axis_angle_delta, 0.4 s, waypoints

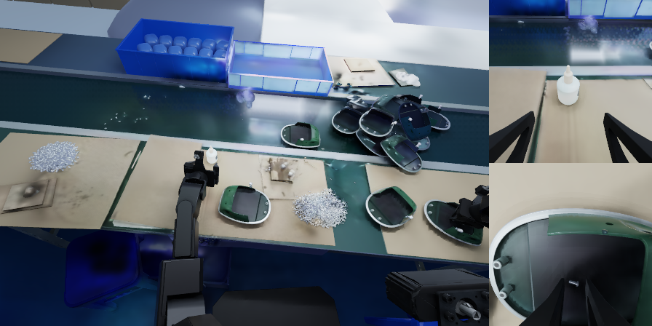R 338 -605 52, 15 -10 -98, -57 -82 0, 21. L 560 297 99, 90 -16 -41, -17 -99 0, 74. Camera 91 206 775, 57 -6 -82, -5 -100 5

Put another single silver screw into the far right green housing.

right position: 0.5 2.9 3.5; rotation: 0.92 0.39 0.10 0.7; gripper: 2.2
left position: 0.0 0.0 0.0; rotation: 0.61 0.47 0.64 0.3; gripper: 7.4
